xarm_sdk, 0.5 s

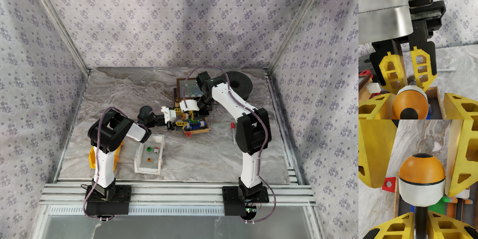R 339 -74 129, -9 42 -90, 97 25 1, 10. L 323 -33 143, 15 -99 -1, -98 -14 -17, 44. Camera -138 -15 952, 49 1 -87, 1 -100 0
right.set_servo_cartesian([339.3, -74.1, 128.5, 179.2, -25.3, 104.6])
right.set_gripper_position(90)
left.set_servo_cartesian([322.9, -33.4, 143.0, -94.7, -80.4, -166.8])
left.set_gripper_position(406)

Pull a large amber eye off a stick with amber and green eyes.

right.set_servo_cartesian([339.9, -77.0, 127.1, 179.4, -24.8, 104.1])
right.set_gripper_position(0)
left.set_servo_cartesian([329.1, -34.1, 144.8, -94.6, -80.4, -165.6])
left.set_gripper_position(191)
